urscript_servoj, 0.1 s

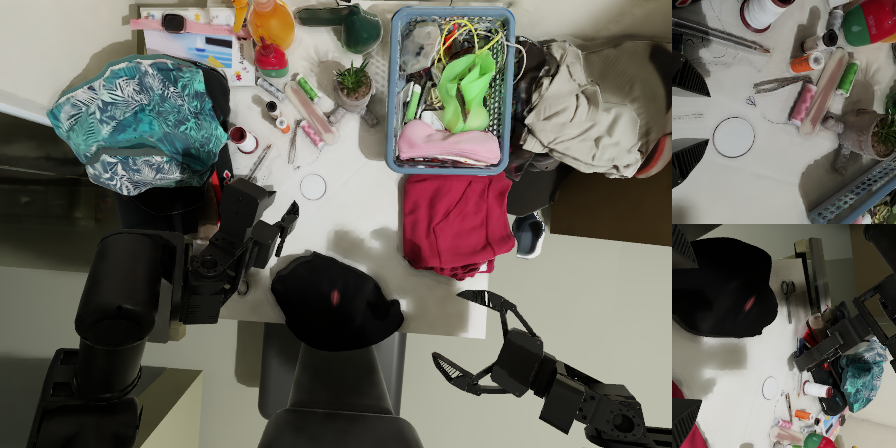R joints 57 -29 -23 -152 -6 18 63, 191 -137 167, 24 82 -52, 96 -29 -1, 94. L joints 2 27 -6 -133 87 84 56, 351 132 72, 49 -26 -84, -36 -93 8, 35. Camera 348 36 706, -4 -1 -100, 8 -100 1
servoj([0.9945, -0.5133, -0.3928, -2.6560, -0.1026, 0.3149, 1.0995]) # right
rq_move(0) # right
servoj([0.0350, 0.4645, -0.1012, -2.3243, 1.5139, 1.4584, 0.9822]) # left
rq_move(161) # left

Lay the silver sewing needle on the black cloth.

servoj([0.9269, -0.6369, -0.1974, -2.6396, -0.0222, 0.2638, 1.1187]) # right
servoj([-0.5634, 0.6978, -0.7584, -1.8868, 2.2646, 1.0988, 1.5798]) # left
rq_move(168) # left
